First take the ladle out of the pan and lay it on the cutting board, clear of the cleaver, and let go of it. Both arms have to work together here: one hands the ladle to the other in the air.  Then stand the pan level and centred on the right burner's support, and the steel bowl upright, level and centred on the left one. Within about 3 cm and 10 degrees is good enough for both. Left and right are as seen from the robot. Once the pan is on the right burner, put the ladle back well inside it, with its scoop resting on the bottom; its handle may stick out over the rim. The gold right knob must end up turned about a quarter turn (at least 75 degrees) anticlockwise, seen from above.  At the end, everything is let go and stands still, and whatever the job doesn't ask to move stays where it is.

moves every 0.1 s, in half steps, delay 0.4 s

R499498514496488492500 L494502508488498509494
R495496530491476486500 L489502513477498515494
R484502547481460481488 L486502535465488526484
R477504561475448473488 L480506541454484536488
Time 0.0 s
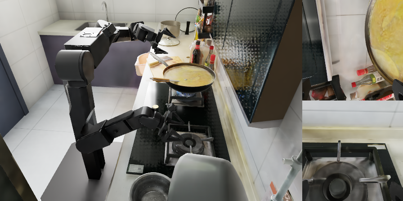C534 R538656412592537486485499401099e427679415 L533605536592537491463593506099e476601618

R473508565473444473487 L488500545453476534486
R475510565473444473493 L488504543454472536492
R475506567473446471490 L489502531451470534490e450458512
R473508567471446471494 L489504533456466536495e456460510
R473502569471446469492 L491502524458466536493
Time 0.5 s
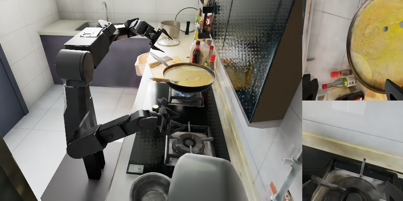C534 R537651425598515515517484403085e421675404 L529607540582555482443578474079e466596622

R477494567471448467495 L497494522459464532500
R477484569472446465494 L497490516457464530500
R473484571470446463500 L499488518459460530500
R471484569470448463495 L501490516465462528500
R467480574472446463500 L502490508467468524500
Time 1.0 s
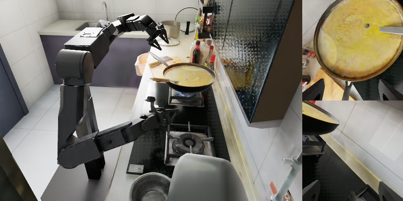C534 R529649445579495561552451429070e422666386 L524610546563573475436531430064e455589625

R465478576472446461500 L504486502475476515500
R463474576472448461500 L506486500482484509500
R461474570474452463500 L508486494490494500500
R459472568476452463500 L510488498496498496500
R466478554483464473500 L508488496e502492500
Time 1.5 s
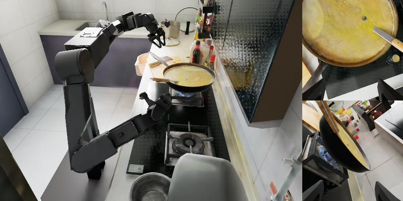C534 R520644464536494593553419474063e440659377 L521611550548582469461488409063e454588625

R476480541489474480500 L508488498e500490500
R483490527496486490500 L506492502
R491490518500494496500 L506494504
R494494510 L504494502
R496494508 L502494502
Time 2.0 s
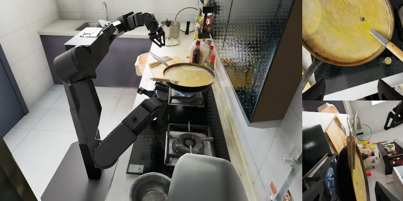C534 R512639478500510600530405509063e460650376 L521611549546582466466480408063e455589625

R496494508 L502496502
R496494508
R496494508
R498496506
hold
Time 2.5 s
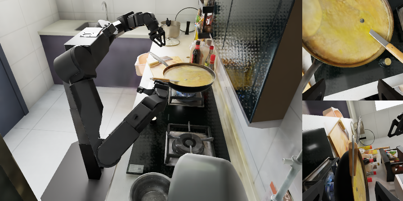C534 R511639480497512599528405512063e463649376 L522610549547581465466480408063e455589625

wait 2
R497502518
R496504538
R491502566502498500494
R490502579502500500494
R489502575502498500493
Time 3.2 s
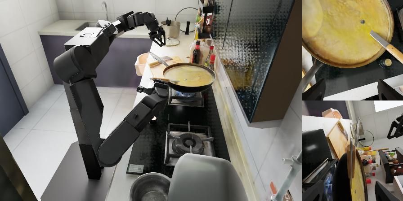C534 R511638481496511599527404512063e464650378 L522610549548581466466481408063e455588625

R491504562
R498506544500500502495
R501506532
R505508514
R508508502
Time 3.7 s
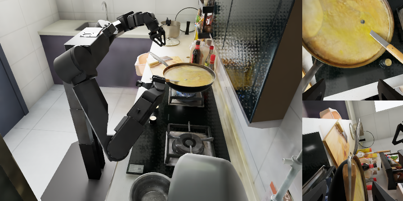C534 R509639497496511599526404512054e470655389 L522610549548581466466481408063e455588625

R508506498
R508506498
R508506498
R508506498
R504504498
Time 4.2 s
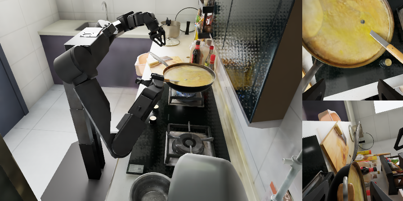C534 R508639503495510599526404511051e473657394 L522610549548581466466481408063e455588625

R502502498
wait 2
R502502498500500500460
R502502498500500500460
R502502498500500500464
R500500498500500500483
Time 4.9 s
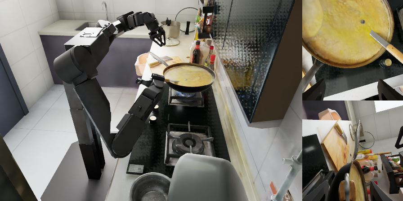C534 R509640503496511599527404511051e473657394 L522610549548581466466481408063e455588625

R500500500500500500483
R500500500500500500483
R498480502504500490490
R498462504505502482490
R501436522506508466490
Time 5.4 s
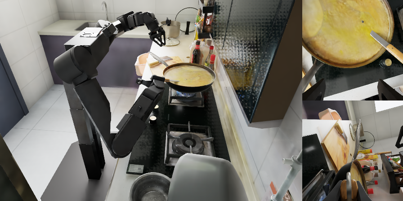C534 R509640503496511599527405511017e473657394 L522610549548581466466481408063e455588625

R498416542506512452490
R492430578504514454490
R489454605500520456490
R489486613496524466490
R491496611493524470490
R497498610493526472490
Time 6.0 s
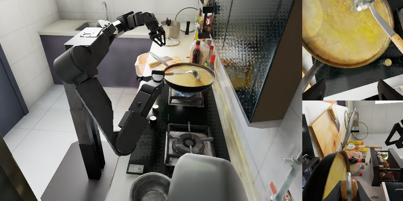C534 R514632507511511599504401511017e477656397 L522610549548581466466481408063e455588625

R503498610491530470490
R502504598491526474490
R498500588493520478490
R503502560493518484490
R500500548495512488490
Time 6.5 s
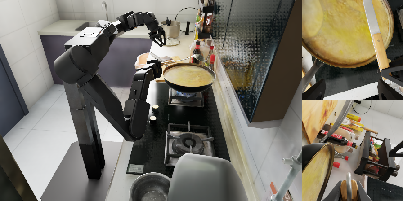C534 R517631532543511590477405522017e487658421 L522610549548581466466481408063e455588625

R499494524500506492490e511488526
R495492514e510490510
R496490506
R496492504
R496490504
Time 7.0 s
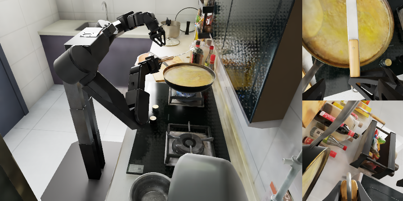C534 R519633547560508579468411534017e490656439 L522610549548581466466481408063e455588625

R496490504
R496492504
R496494504
R496494504
R498496502
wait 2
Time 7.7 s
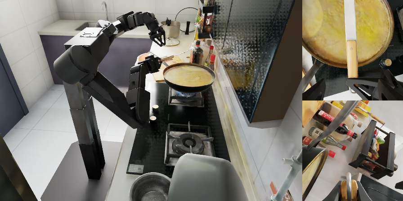C534 R519632548560508579467412533017e491655440 L522610549548581466466481408063e455588625

hold
L510516494500498500500
L519532487500496500500
L529556471500498502494
L536574458498498504494
L528578457496500508493
L525568467498502506500
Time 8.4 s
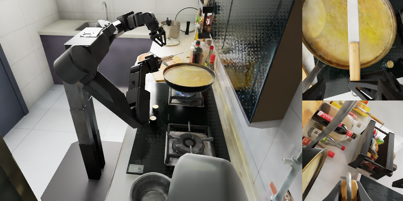C534 R519632548560507580467412533017e491655440 L524611550550581468469482407063e456589625

L521550477498500504495
L513544481498500506500
L505528484
L500518490498502506500
L498512492
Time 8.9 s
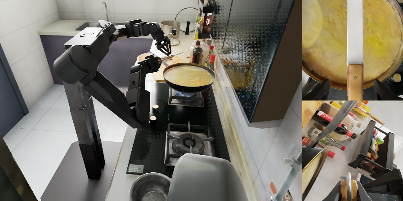C534 R519632548560507580467412533017e491655440 L533623544552580470472483406053e468597621

L498510492
L498510490
L498510490
L498508492
L498504496
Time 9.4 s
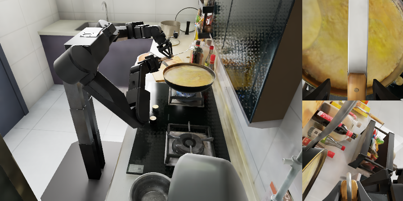C534 R519632548560507580467412533017e491655440 L534626544552580470473483405051e470599620

hold
hold
hold
hold
hold
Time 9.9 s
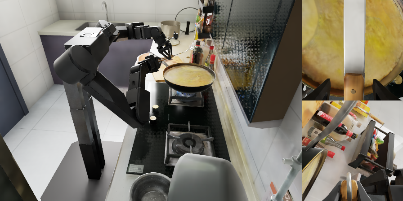C534 R519632548560507580467412533017e491655440 L534627542550581469472482406051e471600620

L500500500500500500460
L500500500500500500460
L500500500500500500465
L500500502500500500480
L500500502500500500480
L500500502500500500480
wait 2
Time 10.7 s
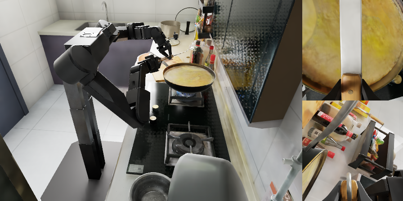C534 R519632548560508580467412533017e491655440 L534628542550581469471481406021e471600620

R500500500500500500528
R498500500500500500528
R487500481500500500524 L497494524502492502490
R478504461500500502506 L494488546506486504490
R472512419504502506500 L490476589510476508490
R475530383505504514500e461530390 L487470615510468510490
R486542364507508520500e442532366 L490464635514460507490
R500534362511508516500 L486470637515460511490
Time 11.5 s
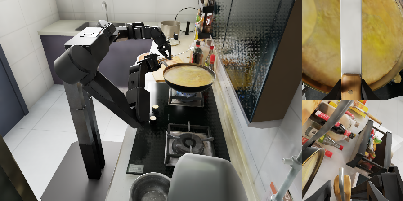C534 R517629547559505580466411531044e490656438 L533628544549582470474481405021e469599620

R508538368515508519500 L486478633513462511490
R518550365513510523500 L486480639513460511490
R522550363513516525500 L484486641513460513490
R518548361515522527500 L486490639511460514490
R506544364517526531500 L486506639509460514490
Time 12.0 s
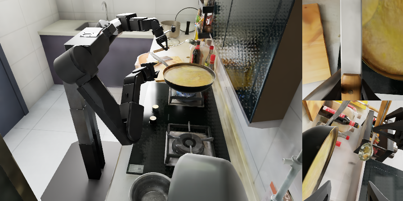C534 R513633520561504579475406523045e480660413 L529623571544589491503489401021e453585625

R500542364518530533500e380490415 L486516639509460514490
R492532362522536533500e379482425 L490536635507460512490
R488532362520538535500 L496550626504464508490
R478532365522542539500 L500582600498470506490
R474526365522546539500 L506602582496476502490
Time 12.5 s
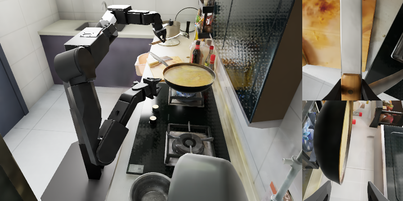C534 R517641488571506570501400507045e454662387 L525622603532594511534500406021e440573625

R468522367522548539500 L510618552496482502490
R468520367522548539500 L515628527494486504490
R470520369524548537500 L518632499494492504490
R472524367522550537500 L518628491496492502490
R472528369522550537505 L515612481
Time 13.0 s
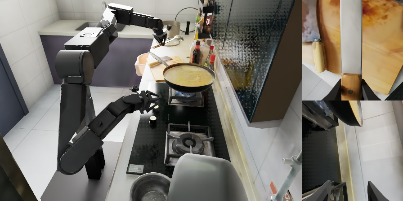C534 R513646454588519543531408477045e426657374 L526640628526595519557501418021e442572624

R472526369522550535505 L513600477
R474526367524550535500 L511580473
R476528363524552535500 L509566476
R480532359522554535500 L507548482
R482536359522554535500 L503536486
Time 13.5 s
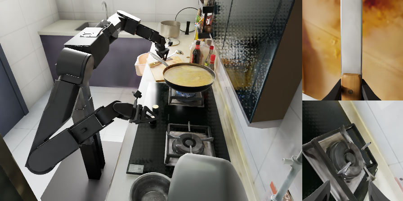C534 R507650422590543510540432438048e406646367 L531669628524595518562499421021e455584625

R484532371521550531500 L502520494
R485528381517544527500 L500508496
R486524409513534521500
R489520428509524518500
R494514460504512510500
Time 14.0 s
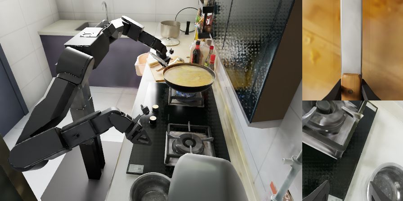C534 R501655392572568488520463409049e397637364 L533682623524596517562499421021e461592624

R499506474498506504500
R497506488
R497506488 L502502498
R497506488
R497506488
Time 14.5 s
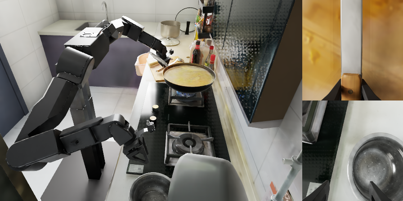C534 R499658377559579483504475403049e397635363 L533682623523596517562499422021e461592623

R498504490
R500502494
R498504496
hold
hold
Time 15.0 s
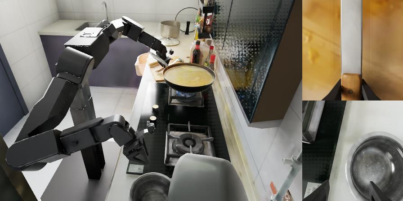C534 R499658376559579482504475403049e397634362 L533683623523596517562499422021e461593623

hold
hold
hold
L500500498500498500530
L500498498500498500530
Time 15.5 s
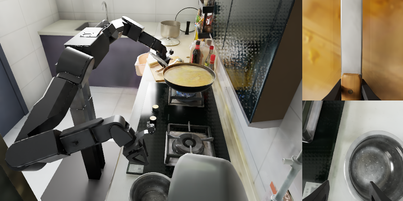C534 R499659376558579481503475403049e397634362 L533683623523596518562499422021e461593623

L500498498498500500526
L500498496498500500506
L494478496
L490456492
L493410478504508496500
L495372476512512493500
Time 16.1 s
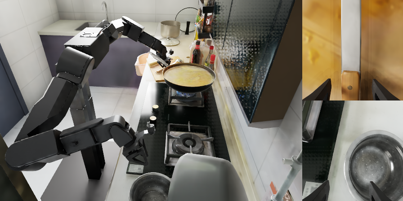C534 R499659375558579481503475403049e397634362 L533683623523596517562499422049e461592624

L507366468528532489500
L514382453540550488500
L505402440542554494500
L503406444546554494500
L496414446546554494500
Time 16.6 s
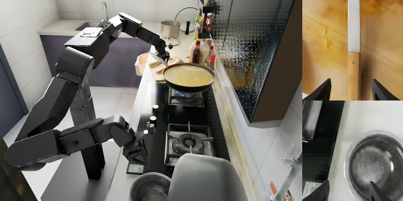C534 R499659376558579481503475403049e397634362 L531667622524594525559506419049e457586624

L492420446546554494500
L481430441546554494500
L471440435544554494500
L457458424544556496500
L446470418544558496500
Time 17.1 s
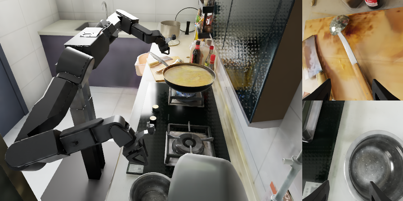C534 R499659376558579481503475403049e397634362 L535642611548575546519542411049e452581625

L436486407542560498500
L428492405540558498500
L430516411540556500505
L434526419542552498505
L445554438544548502500
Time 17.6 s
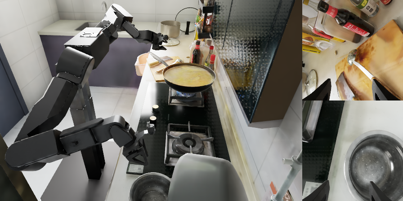C534 R499659376558579481503475403049e397634362 L530627595578548541486577438049e447573624

L456564450546546502500
L469578473548538500500
L483590489546534498500
L492582502536522500500
L496562510526514501500
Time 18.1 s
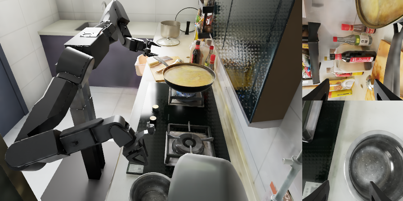C534 R499659376558579481503475403049e397634362 L517629573595528512474596488053e449570623

L498532506514508501500
L496518508504500504500
L496506502
L496506502
L496506502
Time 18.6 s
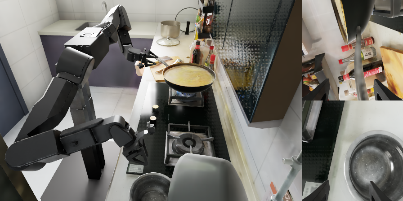C534 R499659376558579481503475403049e397634362 L514643569597523496479594525053e454577624

L496506502
L496506502
L498504502
hold
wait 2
L520506499
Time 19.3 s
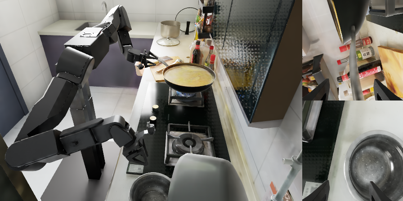C534 R499659375558579481503475403049e397634362 L514645570597524496478594526053e455578624

L538510498
L570506493
L592502492500500492500
L592498494500500490500
L580496494500500490500
L560492499502500492500
L548490498500500492500
